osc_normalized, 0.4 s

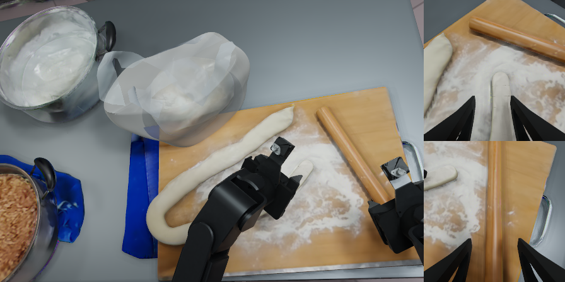R 534 -66 73, 50 37 -78, 61 -79 1, 56. L 558 108 60, 60 -35 -72, -50 -87 0, 42. Camera 358 17 747, 31 33 -89, 23 -94 -27

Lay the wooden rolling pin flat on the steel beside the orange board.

[0.002, 0.003, -0.001, 0.000, 0.000, 0.000, -0.12, 0.006, 0.000, 0.002, 0.000, 0.000, 0.000, 0.14]
